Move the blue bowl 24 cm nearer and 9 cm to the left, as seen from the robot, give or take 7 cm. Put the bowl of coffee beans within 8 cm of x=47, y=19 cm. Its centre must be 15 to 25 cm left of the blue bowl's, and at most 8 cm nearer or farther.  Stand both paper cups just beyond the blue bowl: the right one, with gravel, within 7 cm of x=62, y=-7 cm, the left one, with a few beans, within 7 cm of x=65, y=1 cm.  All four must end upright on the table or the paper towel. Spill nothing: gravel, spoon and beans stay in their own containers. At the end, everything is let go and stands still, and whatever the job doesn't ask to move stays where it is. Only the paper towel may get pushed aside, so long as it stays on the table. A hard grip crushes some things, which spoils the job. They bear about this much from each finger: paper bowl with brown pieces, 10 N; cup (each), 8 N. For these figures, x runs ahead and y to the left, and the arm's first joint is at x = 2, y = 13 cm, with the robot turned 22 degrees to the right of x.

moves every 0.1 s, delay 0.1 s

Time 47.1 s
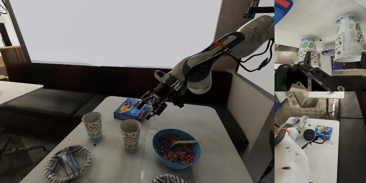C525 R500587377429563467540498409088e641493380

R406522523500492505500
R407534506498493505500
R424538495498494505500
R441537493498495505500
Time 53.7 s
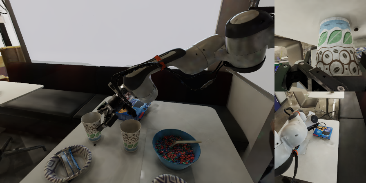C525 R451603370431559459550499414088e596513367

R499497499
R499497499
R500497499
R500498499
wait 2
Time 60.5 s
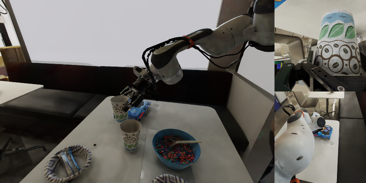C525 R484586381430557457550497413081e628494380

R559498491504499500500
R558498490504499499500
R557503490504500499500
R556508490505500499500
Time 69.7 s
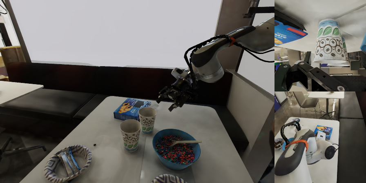C525 R532591390430559459551500414088e665487376

done
